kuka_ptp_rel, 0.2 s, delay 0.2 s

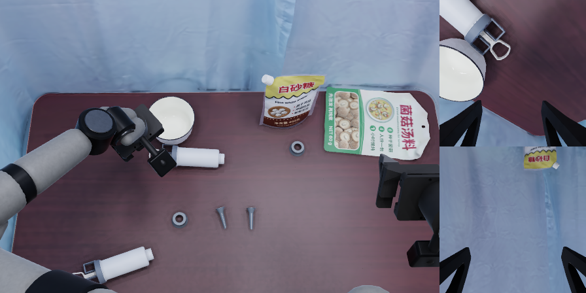R joints 37 70 117 -141 22 -69 -87, 276 -247 507, 79 1 -62, -1 100 0, 89. L joints -52 52 -68 -97 -38 -5 -61, 459 202 151, 16 6 -99, -67 74 -6, 56. Camera 20 24 1166, 39 0 -92, 0 -100 0

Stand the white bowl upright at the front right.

L: PTP_REL {A1 0.15, A2 -2.13, A3 1.13, A4 3.63, A5 -2.66, A6 -3.50, A7 1.70}
L: GRIP(49.9)
